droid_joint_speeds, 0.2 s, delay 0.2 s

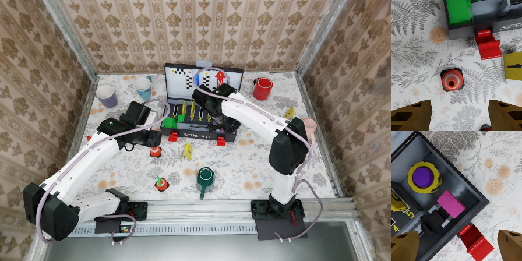R joints 40 107 97 -77 27 94, 317 -115 162, 33 -31 -89, -77 -63 -7, 67. L joints -31 66 57 -54 -3 -11, 244 185 166, 41 -16 -90, -29 -96 4, 47. Camera -159 8 901, 51 0 -86, -1 -100 -1

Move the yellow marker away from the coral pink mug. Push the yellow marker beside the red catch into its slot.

[-0.29, 0.05, 0.07, -0.04, 0.04, 0.09, 0.27, -0.53, 0.26, 0.06, 0.05, -0.23, -0.52, 0.49]
